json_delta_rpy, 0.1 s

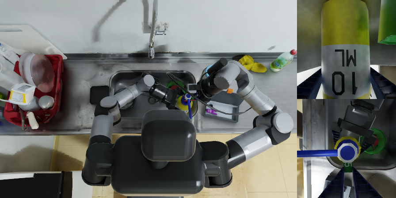R 335 -220 240, -2 33 -94, 100 4 0, 19. L 331 -188 113, -30 -84 -45, 94 -34 0, 88. Camera -18 29 1218, 33 0 -94, -1 -100 0

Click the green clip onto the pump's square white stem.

{"right": {"grip": 0.45}, "left": {"position": {"x": -0.1, "y": -0.3, "z": -0.1}, "grip": 0.46}}
